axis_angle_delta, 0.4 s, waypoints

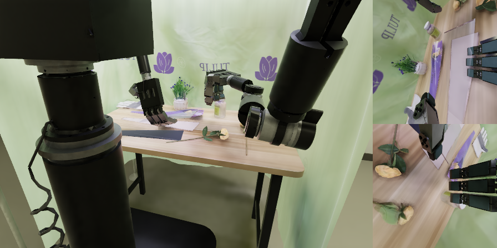R 565 -169 138, 3 4 -100, -100 5 -3, 49, tips -111 -61 134, -113 -117 135, -88 -136 135, -66 -156 128. L 536 101 105, 96 0 -27, -16 -81 -56, 114, tips -111 41 144, -161 174 130, -134 194 129, -109 215 122. Camera -374 -331 408, 88 27 -38, 29 -96 0

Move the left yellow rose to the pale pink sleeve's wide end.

right position: -8.2 -2.9 -6.0; rotation: -0.29 -0.02 0.96 28.2; gripper: 4.9; thumb: 0.0 0.0 0.0; index: 0.0 0.0 0.0; ring: 0.0 0.0 0.0
left position: -0.2 0.1 -0.1; rotation: 0.60 0.77 0.20 0.3; thumb: 0.0 0.0 0.0; index: 0.0 0.0 0.0; ring: 0.0 0.0 0.0
